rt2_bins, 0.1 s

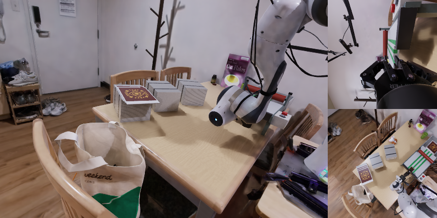R 391 -162 142, -2 -100 4, 1 -4 -100, 31. Camera 152 821 439, 58 -70 -42, -71 -68 15

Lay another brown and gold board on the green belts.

0 133 136 136 126 127 133 164
